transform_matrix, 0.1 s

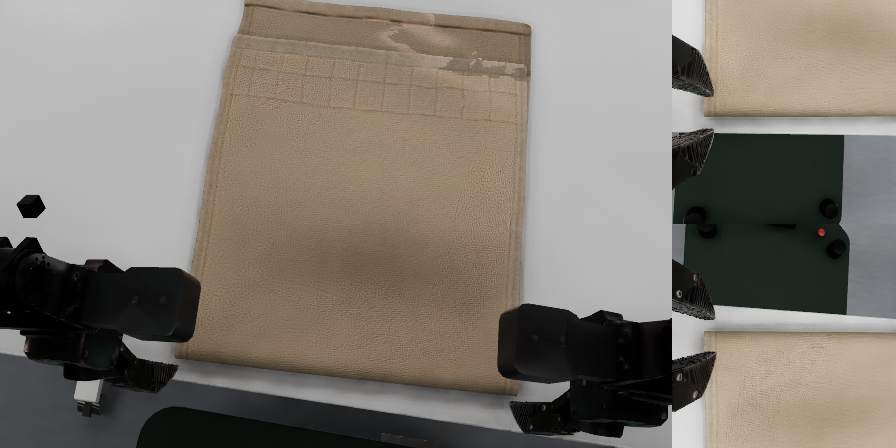R 263 -156 59, -2 34 -94, 100 6 0, 31. L 243 171 59, 3 -34 -94, -100 -7 0, 31. Camera 148 -2 841, 29 5 -95, 17 -99 0
right matrix: -0.061 0.998 -0.019 0.263 0.937 0.064 0.342 -0.156 0.343 0.003 -0.939 0.059; gripper: 0.031
left matrix: 0.060 -0.998 0.026 0.243 -0.938 -0.065 -0.341 0.171 0.342 -0.003 -0.940 0.059; gripper: 0.031

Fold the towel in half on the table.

right matrix: -0.064 0.998 -0.021 0.264 0.938 0.068 0.341 -0.155 0.341 0.002 -0.940 0.058; gripper: 0.030
left matrix: 0.059 -0.998 0.024 0.243 -0.939 -0.063 -0.339 0.171 0.340 -0.003 -0.941 0.059; gripper: 0.030
